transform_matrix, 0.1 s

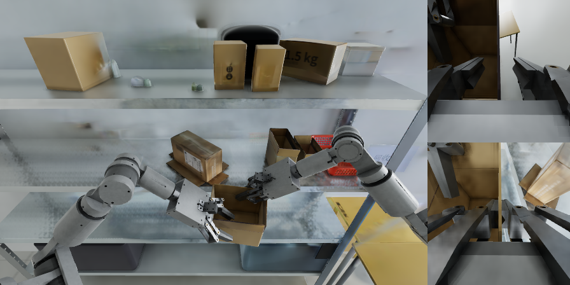R 571 -89 125, 25 64 -72, 97 -16 19, 3. L 463 -42 109, 4 -70 -72, -97 16 -20, 50. Base. Camera 100 1 652, 83 0 -55, 0 -100 0
right matrix: -0.011 0.969 0.249 0.571 0.749 -0.157 0.644 -0.089 0.663 0.193 -0.723 0.125; gripper: 0.003
left matrix: -0.256 -0.966 0.038 0.463 -0.700 0.158 -0.696 -0.042 0.666 -0.204 -0.717 0.109; gripper: 0.050
base: 0.000 0.000 0.000

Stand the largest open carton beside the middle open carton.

right gripper: 0.002
left matrix: -0.251 -0.967 0.038 0.460 -0.701 0.155 -0.696 -0.007 0.667 -0.201 -0.717 0.151; gripper: 0.052
base: 0.000 0.000 -0.001
